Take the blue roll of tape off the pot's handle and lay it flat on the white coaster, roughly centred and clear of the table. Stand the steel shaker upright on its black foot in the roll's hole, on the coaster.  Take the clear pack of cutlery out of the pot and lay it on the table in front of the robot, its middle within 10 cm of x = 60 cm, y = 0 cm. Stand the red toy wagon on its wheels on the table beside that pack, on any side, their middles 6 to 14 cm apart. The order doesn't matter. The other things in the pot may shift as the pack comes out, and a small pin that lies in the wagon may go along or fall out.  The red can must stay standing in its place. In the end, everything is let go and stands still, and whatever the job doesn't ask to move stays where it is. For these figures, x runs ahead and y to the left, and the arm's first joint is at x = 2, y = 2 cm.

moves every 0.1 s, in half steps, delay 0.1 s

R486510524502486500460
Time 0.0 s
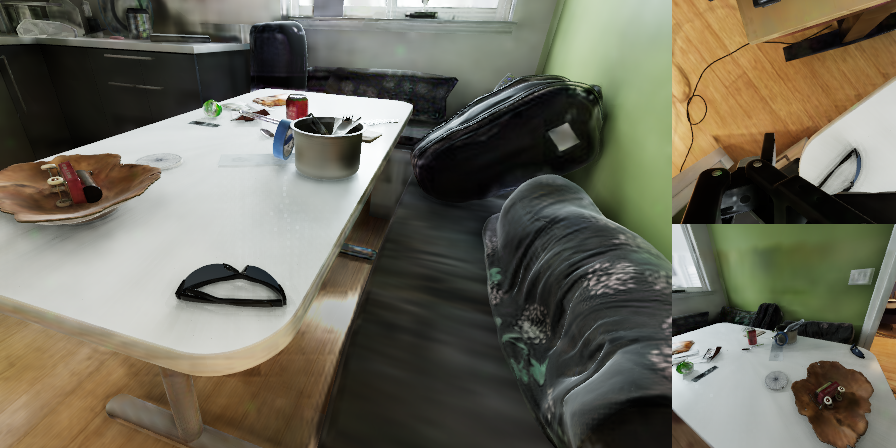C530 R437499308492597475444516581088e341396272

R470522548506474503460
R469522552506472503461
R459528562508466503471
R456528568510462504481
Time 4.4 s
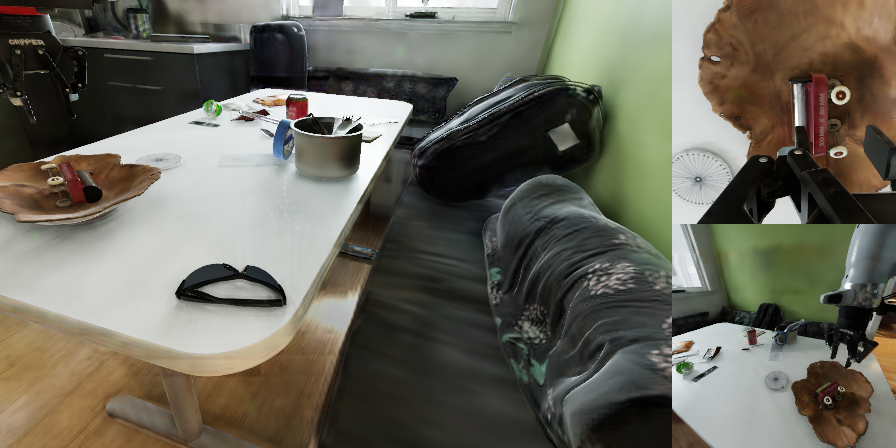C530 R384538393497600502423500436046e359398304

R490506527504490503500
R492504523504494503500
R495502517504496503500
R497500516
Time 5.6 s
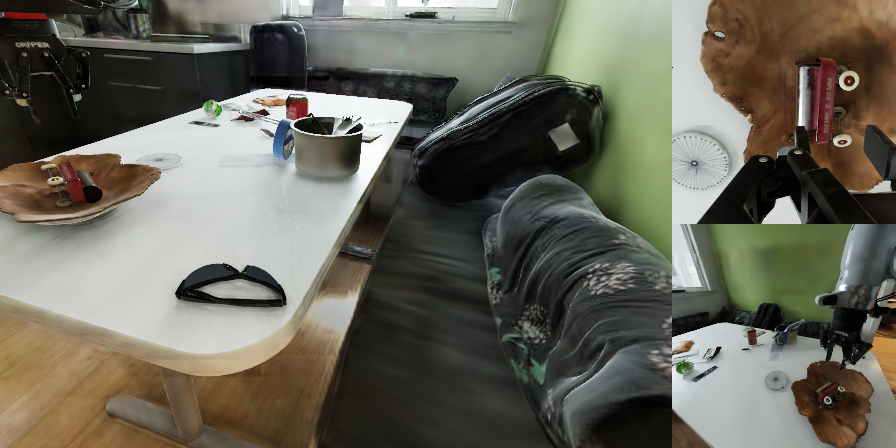C530 R382538396496600504426500432046e360399307

R496530499
R490558500
R488566498
R487582496
R485588493498502500500
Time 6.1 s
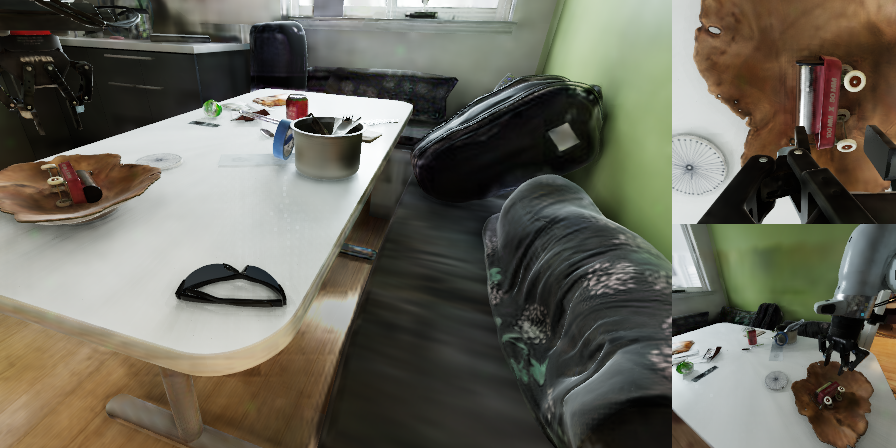C530 R381545397496600505427500432046e361400311

R489568494
R491556494
R492542497
R494536501
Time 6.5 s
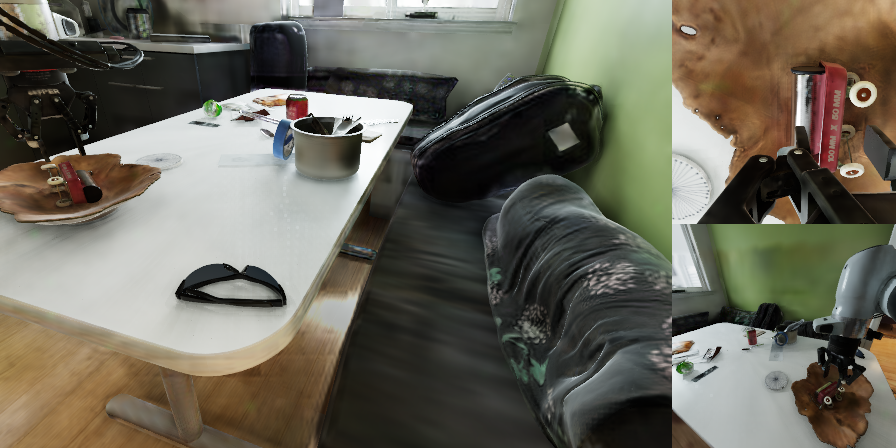C530 R380555396496600504427500432046e363404319

R495536503
R495530503
R495526503
R497520504
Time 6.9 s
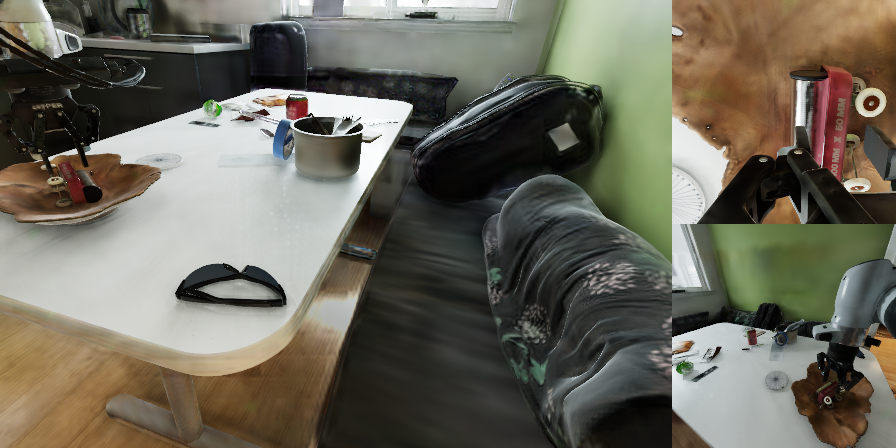C530 R380560396496600504427500432046e364407323

R497516504
R498510502
R498506502
hold
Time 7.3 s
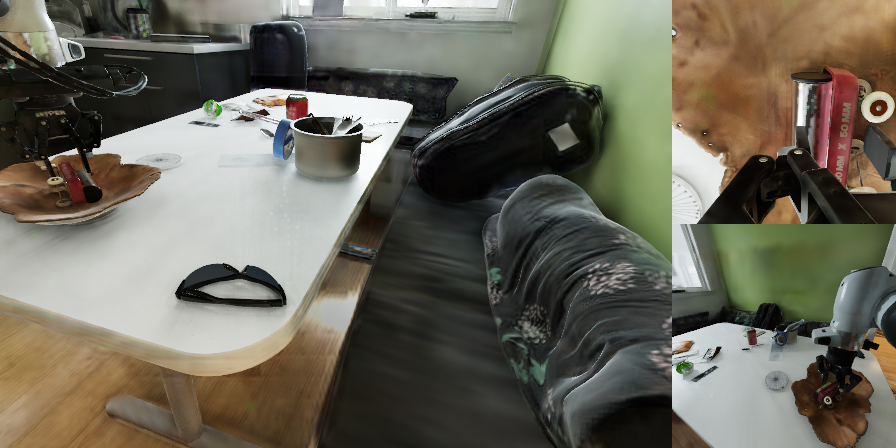C530 R380563397496600504427500432046e365408325

hold
R496498499500504500460
R496498499500504500460
R496498499500504500460
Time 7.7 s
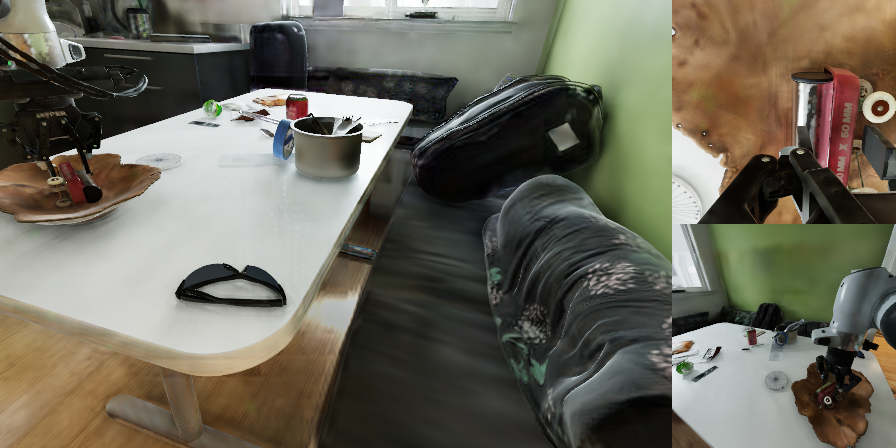C530 R379563397496600504427500432039e365408326

R498498500500504500467
R500498498500502500477
R500498498500502500481
R500498498500500500481
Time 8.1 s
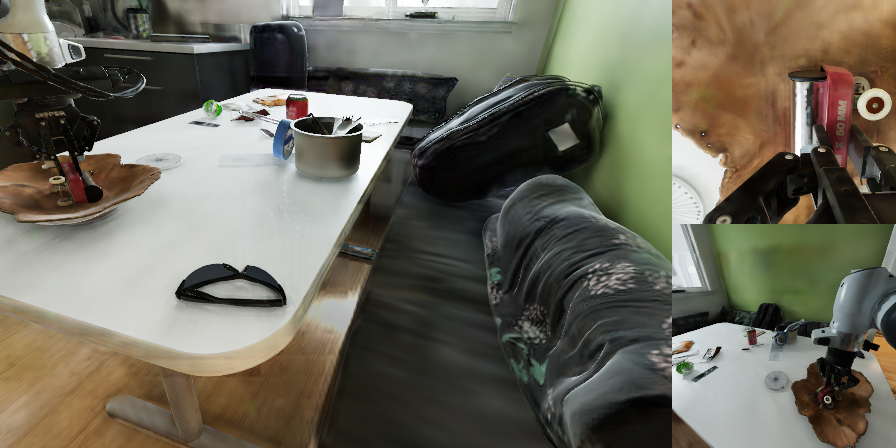C530 R379563397496600504426499433020e365408326

R500498498500500500481
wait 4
R491492490
R485486483
R481450481
R481414479
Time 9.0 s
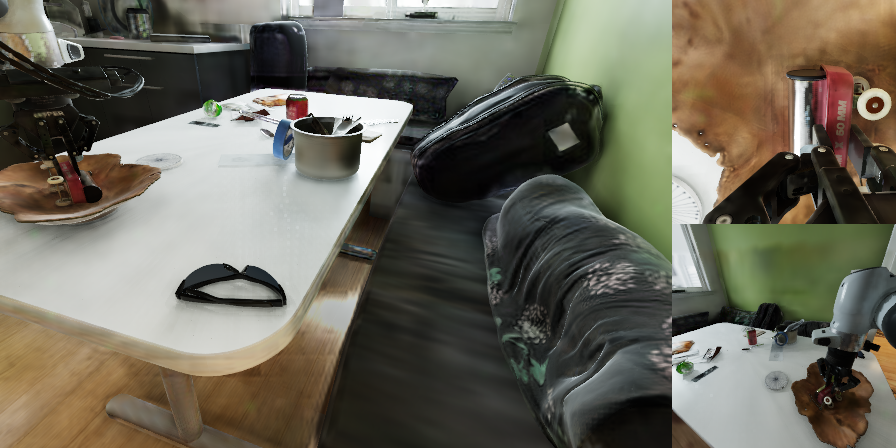C530 R378563397495600504426499433020e364408324

R485380479
R490360476
R492390474
R494430473
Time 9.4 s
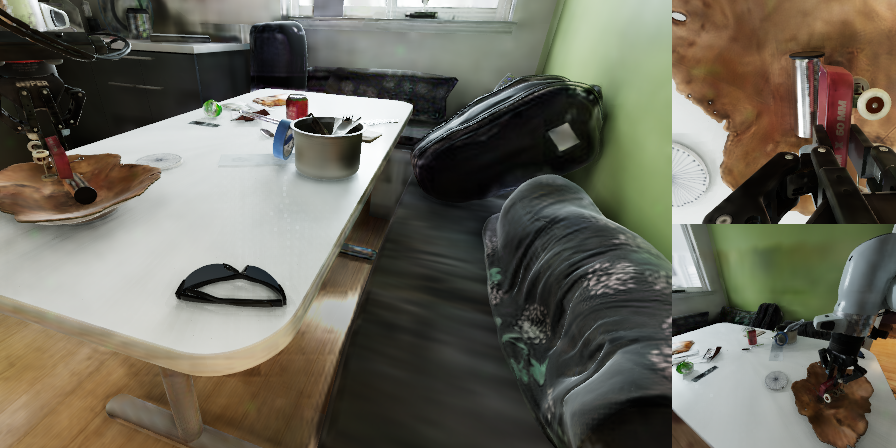C530 R376549397495600505426500433020e361402316

R496468473
R498492475
R497500479
R500498488
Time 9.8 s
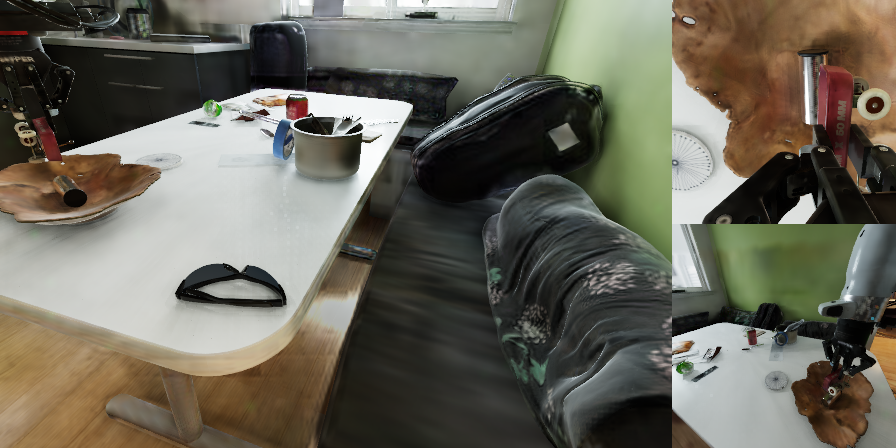C530 R376543395496600505426500433020e359399308

R501494494
R502492498
R502492500
R502496500
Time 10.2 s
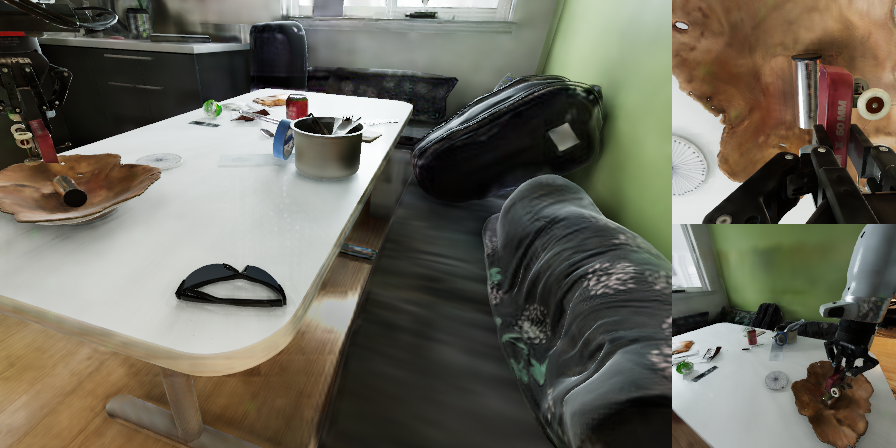C530 R375543394495600504426499433020e359399308

hold
hold
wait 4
R532500501502506488490
R562498502504512478490
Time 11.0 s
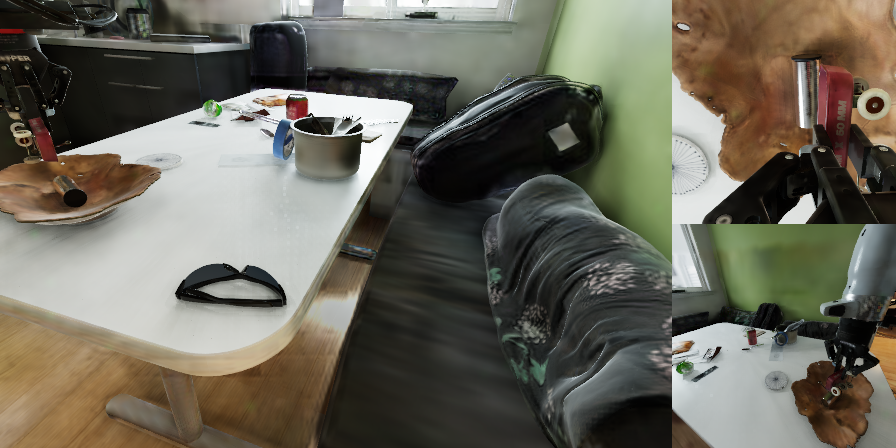C530 R376543394496600504425500433020e359399307

R568498503506512477490
R579498503508516475490
R585498504509516473490
R562500506508512479490
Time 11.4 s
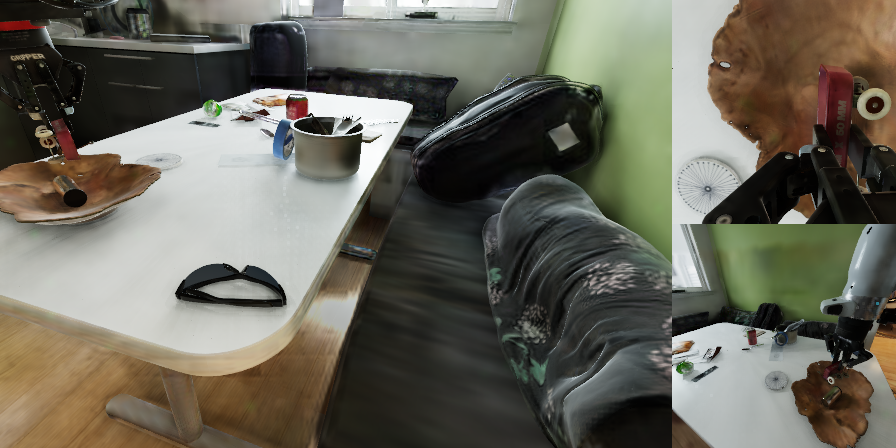C530 R387542393509599504422510439020e360399307

R566500507508514477490
R571502510508516475490
R585502512509518471490
R595502516511518469490
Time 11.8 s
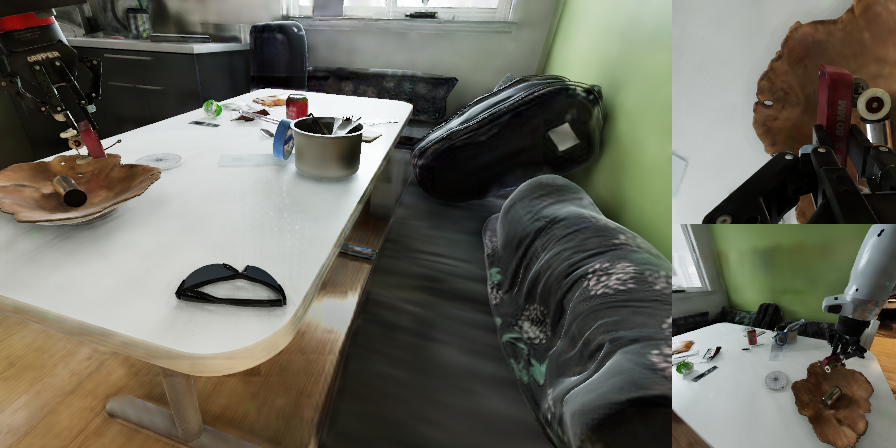C530 R398541391524597505419523445020e362399307

R572506520508514477490
R571512522508514479490
R575516525506514477490
R575516523504514476490
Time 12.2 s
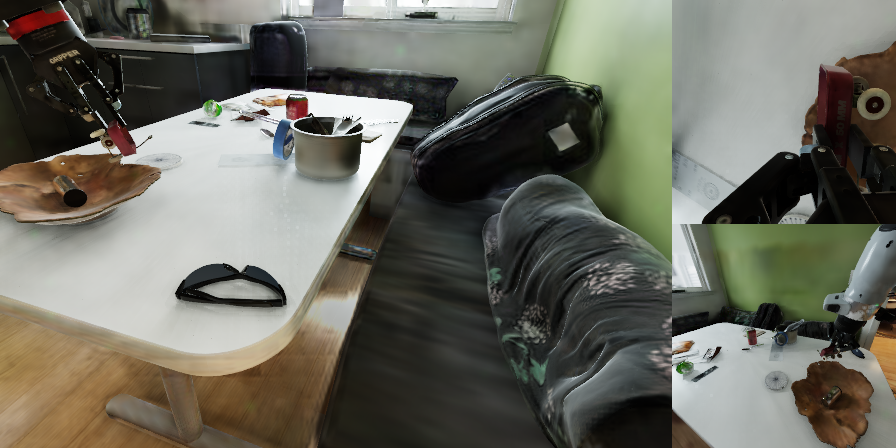C530 R410540391538592507419536454020e364399308

R584520522504514474490
R587522523505514472490
R587524523505514470490
R590528521503516470490
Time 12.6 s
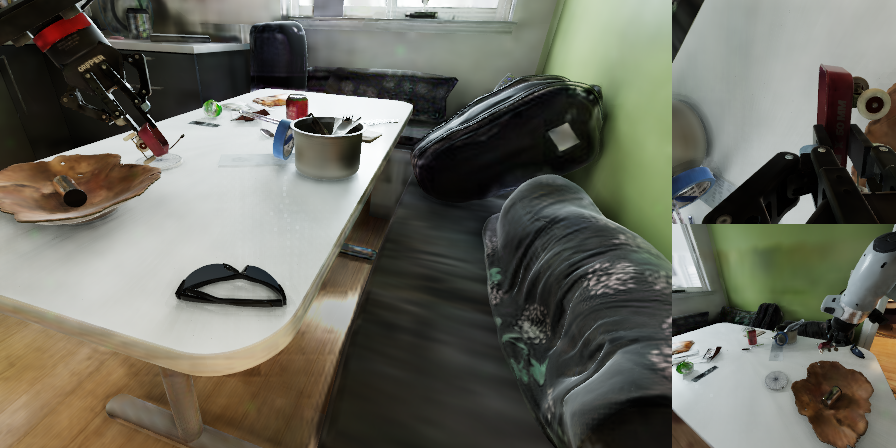C530 R423540391550586506422549462020e366401312

R591530523503516470490
R591532523503516470490
R593536524503514470490
R595540524503514470490
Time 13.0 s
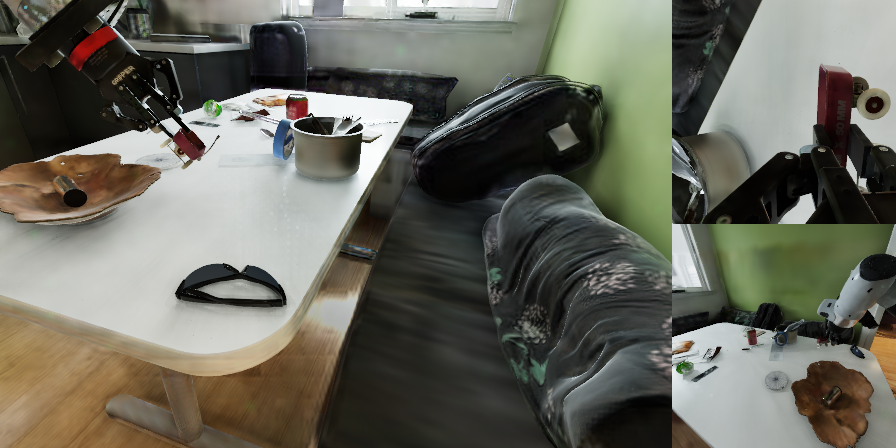C530 R437542390564577502427561470020e369405318

R597544524503514472490
R569540524501508480490
R569542524501508480490
R573542522502508476490
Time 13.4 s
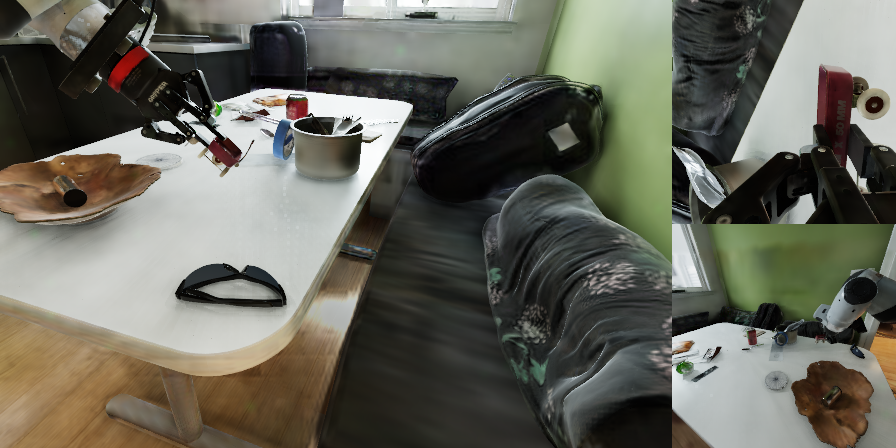C530 R450545390573568498433571478020e372410326

R586544520502510474490
R563542521501506480490
R567546521499508480490
R574546520500508478490
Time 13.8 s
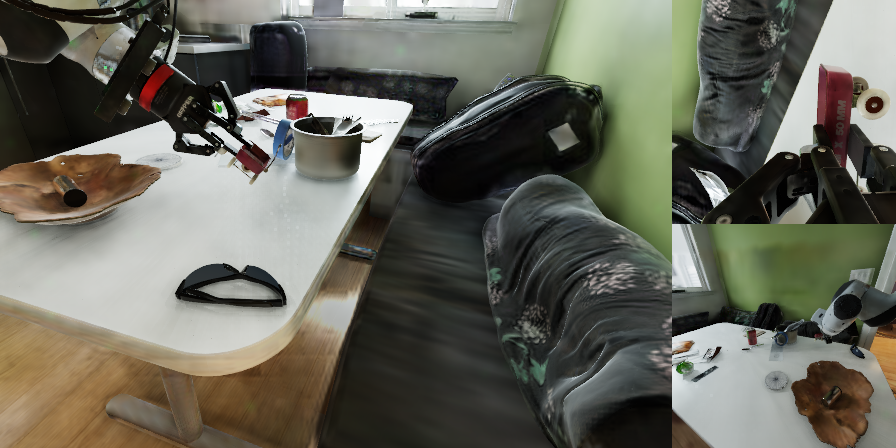C530 R461547390580560495440578483020e374416333

R586546520500510474490
R566544519499506480490
R562556520499506482490
R558564520499504482490
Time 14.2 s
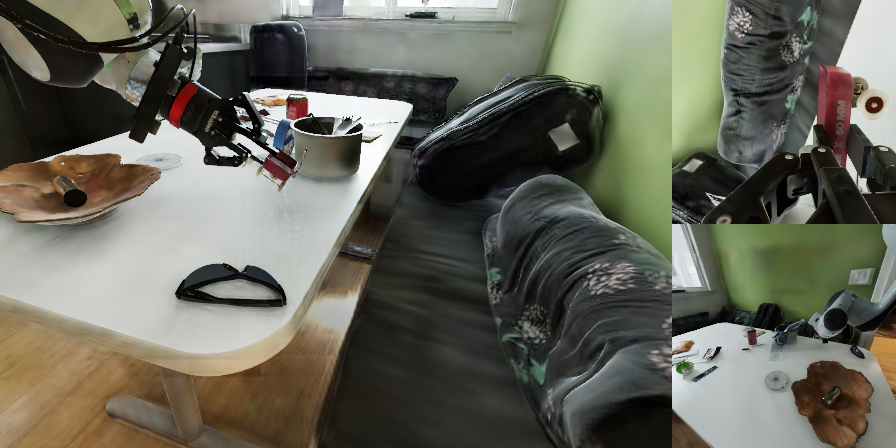C530 R472550390585551490448585488020e377423339

R548558518498502486490
R532566517497500491490
R517568517
R510562516
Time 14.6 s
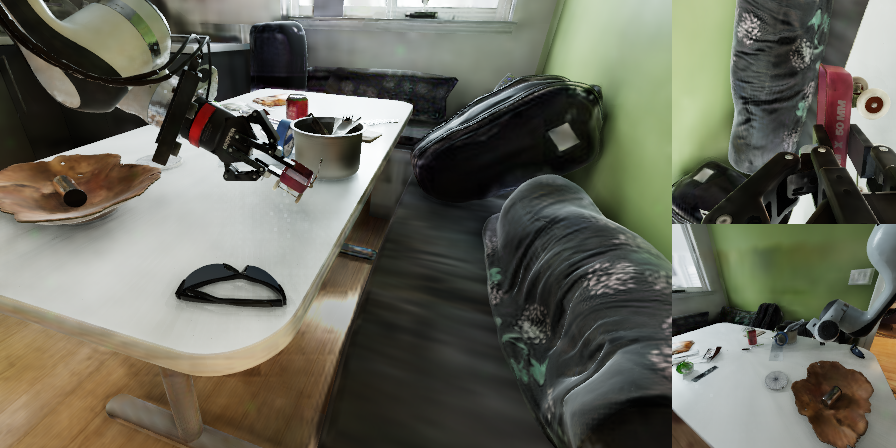C530 R478556391588546488453588490020e379431345

R504554513
R498548510
R494544509
R492542509
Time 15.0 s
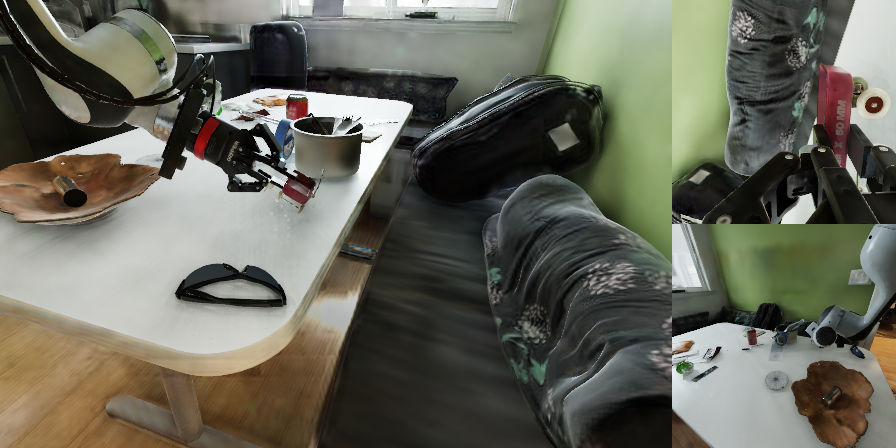C530 R478561391588545487453588491020e379435347

R489540508
R486540510
R488536510
R492530511
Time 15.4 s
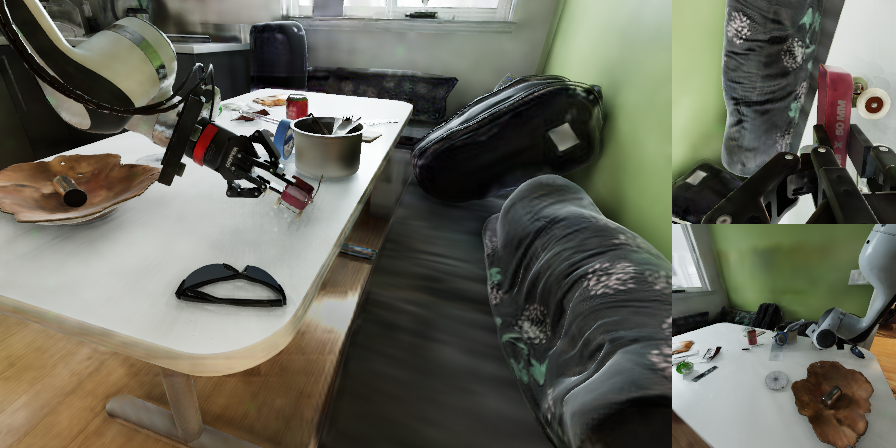C530 R478563391588546487453588491020e379436348

R492528513496496497514
R490528513496496497509
R486530514496496497509
R483532515
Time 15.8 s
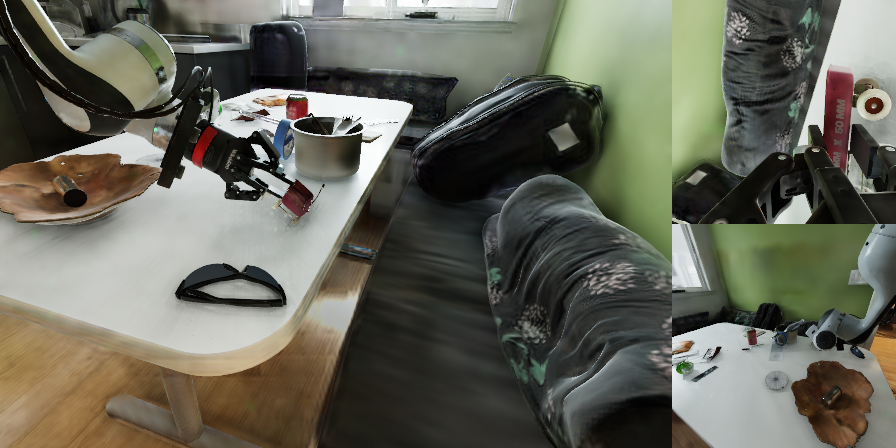C530 R477564391588545487454588491029e379437348

R486530514
R490528513
R492528509
R492528509
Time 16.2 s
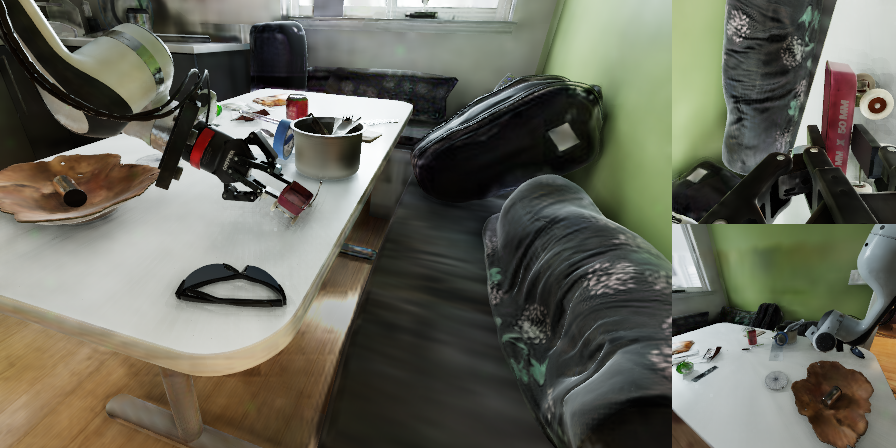C530 R476565392589545488454588491029e379438349

R492528509
R495524507
R497518506
R497510504
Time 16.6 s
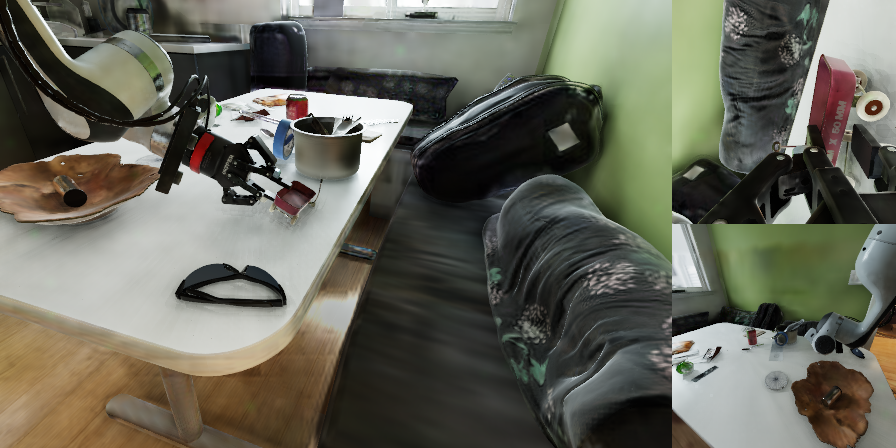C530 R475567393589544488455588489029e379439350

hold
R502496500
R502494498
R500494498
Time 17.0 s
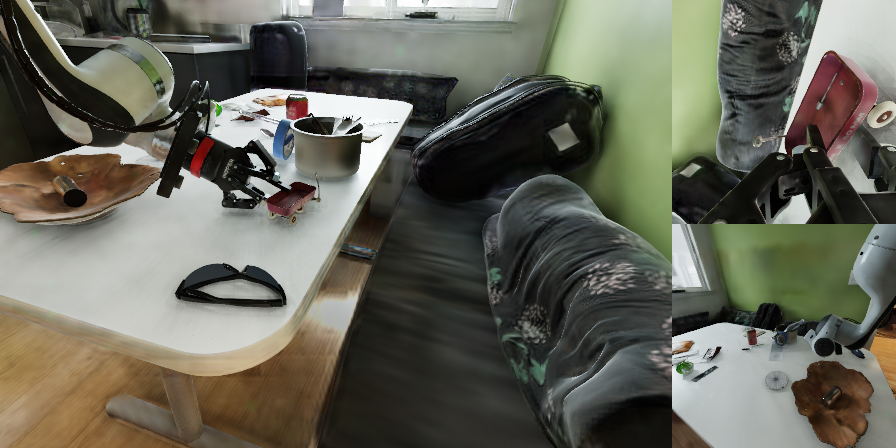C530 R475569393589544488455588488029e379441351

R501494496
R501496496
R501496496
R501496496
R499496496
R499496496
R498496498
R496498497
R496498497
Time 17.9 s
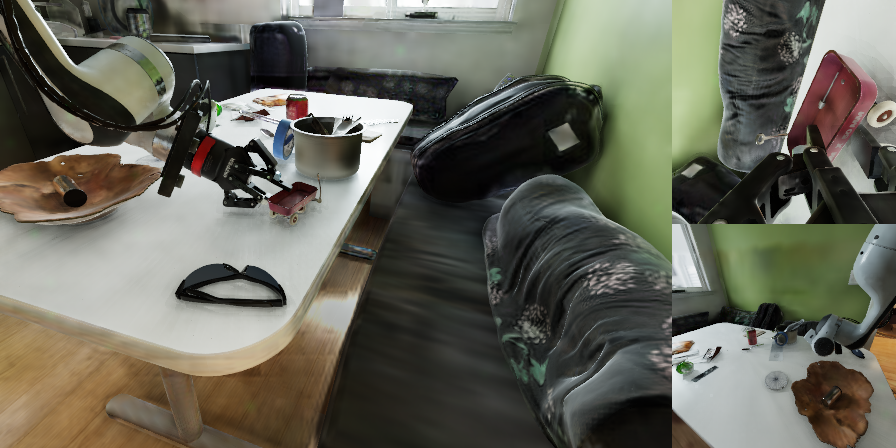C530 R476568393589544488455589489029e379441351

R497500495
R497500495
R497500495
R496500497
hold
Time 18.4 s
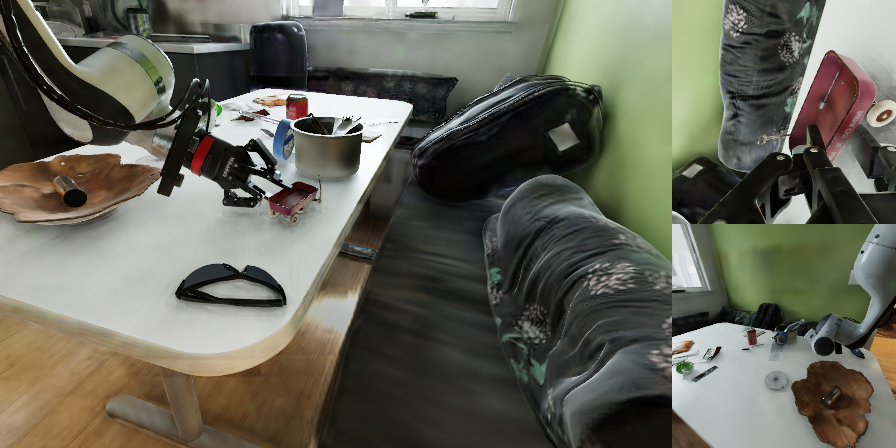C530 R476568393589544488455589489029e379441350

hold
hold
hold
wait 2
R479492503500500502507
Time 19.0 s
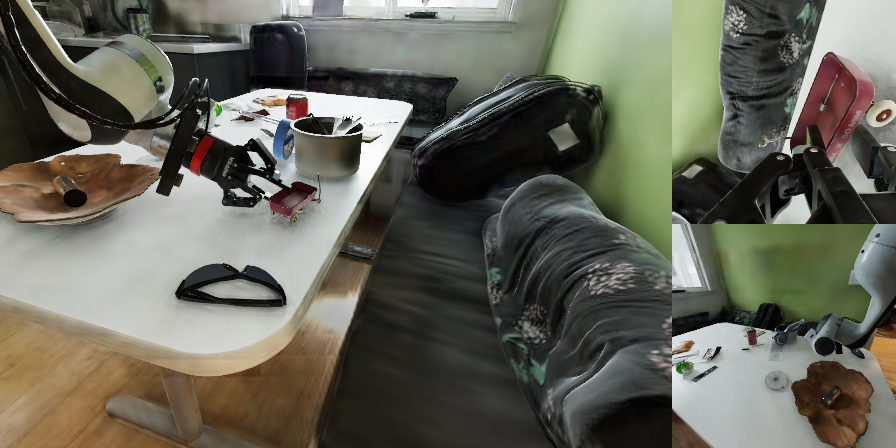C530 R475568393589544488455588489029e378440350

R463484506500500502507
R445470513496498501505
R436458518488496498500
R440448531474490496500
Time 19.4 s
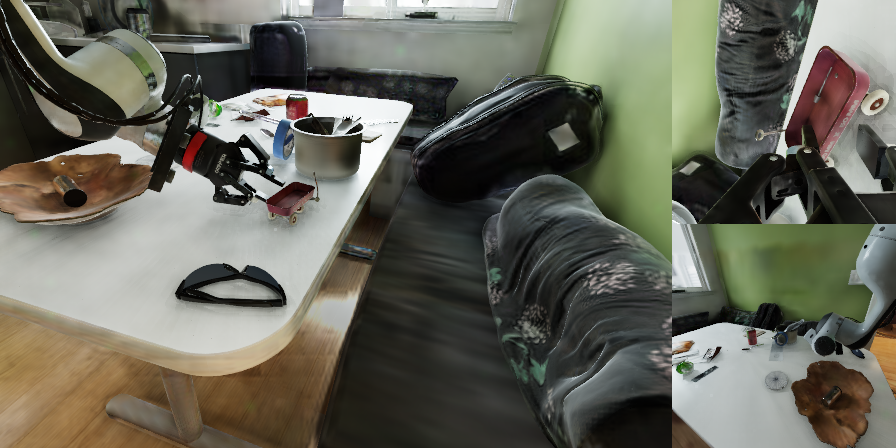C530 R471566394588545489453588489036e377438350

R444444541460486495500
R453444549452482494500
R459446554448482495500
R462450557448480495500
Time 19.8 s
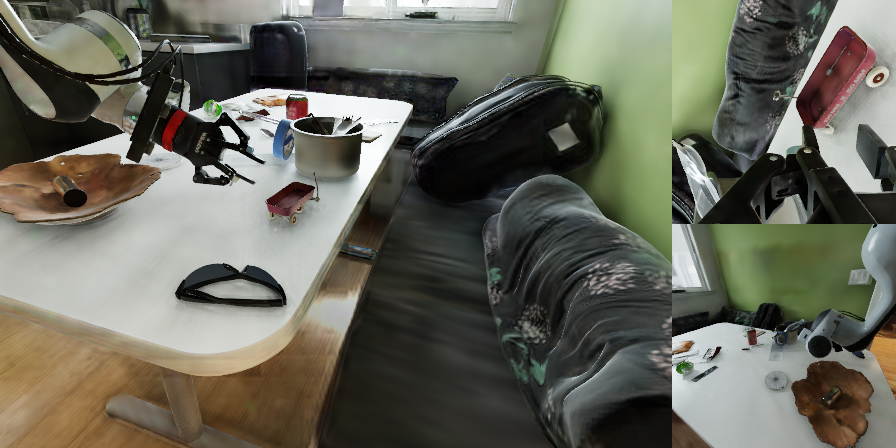C530 R462559401590542488456585470036e372434349

R466454561448480495500
R467458563448480493500
R467464565448482493500
R467470567448482493515
